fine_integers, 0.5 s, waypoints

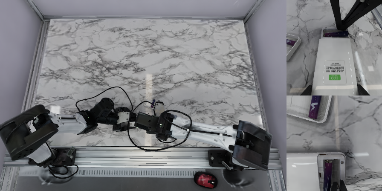R 141 -68 30, 20 3 -98, -5 -100 -4, 4. L 160 41 13, -3 -85 -53, -100 3 0, 55. Camera 20 -7 863, 30 0 -95, 1 -100 0
14124,-6807,3027,-30938,874,-3073,391,16050,4095,1339,15780,-16294,8707,5490

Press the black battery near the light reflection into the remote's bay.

13899,-6082,4408,-30650,874,-3005,386,16007,4132,1398,15714,-16293,8809,4922
